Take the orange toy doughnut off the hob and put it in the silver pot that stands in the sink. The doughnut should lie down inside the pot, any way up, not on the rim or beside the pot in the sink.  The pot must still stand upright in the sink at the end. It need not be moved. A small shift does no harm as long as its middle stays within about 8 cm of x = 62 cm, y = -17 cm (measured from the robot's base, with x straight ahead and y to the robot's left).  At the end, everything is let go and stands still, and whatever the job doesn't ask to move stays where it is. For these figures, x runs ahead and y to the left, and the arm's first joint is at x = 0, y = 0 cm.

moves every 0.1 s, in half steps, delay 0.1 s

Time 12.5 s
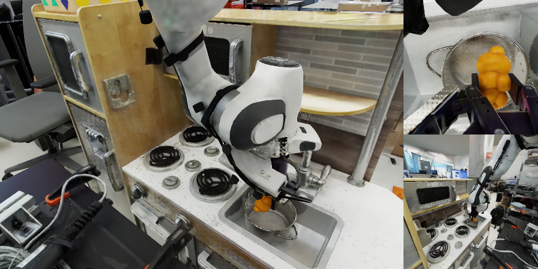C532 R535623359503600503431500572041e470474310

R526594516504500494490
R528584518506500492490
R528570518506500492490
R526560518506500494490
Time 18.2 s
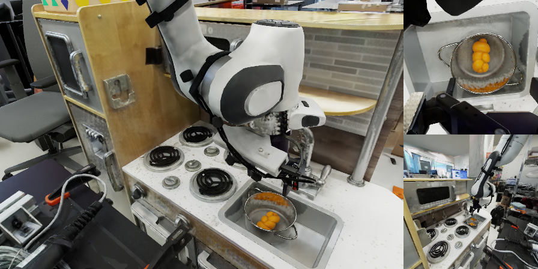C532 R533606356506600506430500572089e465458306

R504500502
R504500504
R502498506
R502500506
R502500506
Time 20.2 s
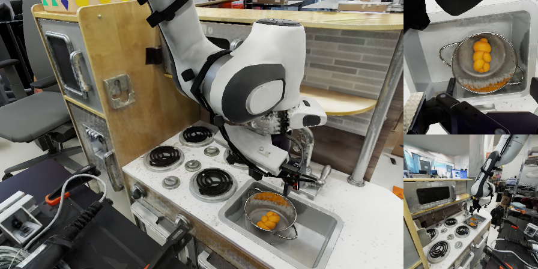C532 R534606356506600505431500572089e465458306

done
